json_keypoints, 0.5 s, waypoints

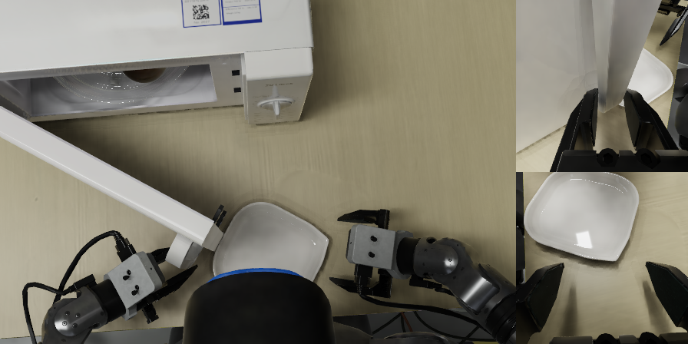R 134 -114 38, 15 73 -67, 98 -21 -1, 81. L 129 102 97, 40 -80 -45, -89 -45 1, 24. Camera 99 7 959, 16 -1 -99, -6 -100 0
{"right": {"points": [115.2, -201.6, 117.9, 84.2, -103.3, 38.4, 182.9, -124.8, 37.4]}, "left": {"points": [80.8, 198.1, 150.4, 109.3, 92.3, 96.8, 148.6, 112.3, 96.4]}}

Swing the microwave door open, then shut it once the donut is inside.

{"right": {"points": [115.1, -201.7, 117.7, 83.8, -103.2, 38.4, 183.2, -124.9, 37.4]}, "left": {"points": [144.3, 123.5, 153.4, 214.2, 41.8, 99.2, 228.1, 56.2, 99.1]}}
